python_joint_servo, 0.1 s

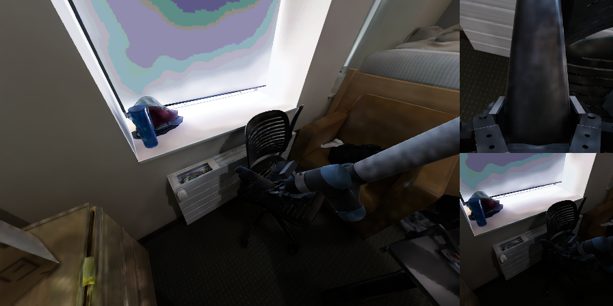R joints -138 -33 98 -192 -93 3, 476 594 -74, 48 37 -80, 61 -79 0, 50. Camera 119 874 488, 74 -15 -65, -18 -98 2
arm.servo_j([-2.408, -0.570, 1.709, -3.359, -1.618, 0.061])
arm.gripper.move(0.050)

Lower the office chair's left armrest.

arm.servo_j([-2.405, -0.556, 1.705, -3.366, -1.616, 0.062])
arm.gripper.move(0.030)
